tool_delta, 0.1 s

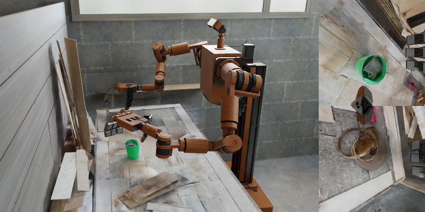R -266 762 2083, 8 98 -20, 59 -21 -78, 114, tips -128 -32 146, -225 -161 109, -203 -194 106, -175 -219 93. L -140 744 1520, 11 99 2, -99 11 -3, 115, tips -133 41 141, -208 171 111, -183 202 108, -153 225 98. Camera 851, 0 34 94, 100 0 0

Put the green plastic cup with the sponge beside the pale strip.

R500500500500501500499t500500500i500500500m500500500r500500500 L501502513500500500499t500500500i501500500m500500500r500500500
